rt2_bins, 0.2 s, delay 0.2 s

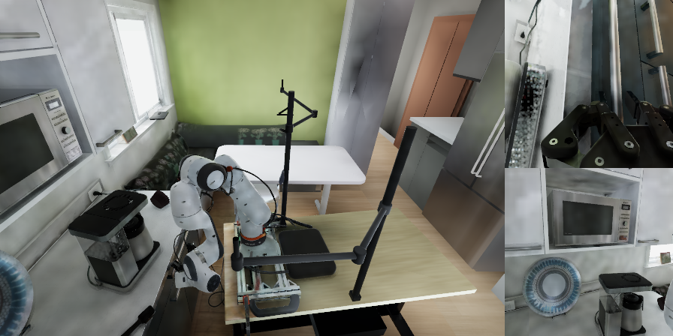R 389 53 -69, 62 -64 -45, -55 4 -83, 34. Camera 79 891 976, -8 -86 -50, -100 9 0

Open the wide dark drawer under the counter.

0 128 128 128 128 128 128 153
